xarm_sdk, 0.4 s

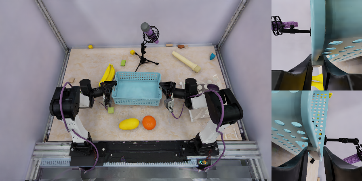R 348 -113 96, 30 93 -21, 27 13 96, 26. L 375 169 91, 34 -93 -14, -23 6 -97, 17. Camera -159 13 964, 48 3 -87, 0 -100 -3
right.set_servo_cartesian([348.5, -113.0, 95.8, 102.5, -12.0, 159.6])
right.set_gripper_position(258)
left.set_servo_cartesian([374.6, 168.8, 91.4, -98.1, -11.0, -158.6])
left.set_gripper_position(164)

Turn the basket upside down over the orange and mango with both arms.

right.set_servo_cartesian([349.6, -112.9, 104.3, 101.2, -9.9, 160.4])
right.set_gripper_position(257)
left.set_servo_cartesian([376.6, 169.6, 90.4, -98.4, -10.9, -158.2])
left.set_gripper_position(105)
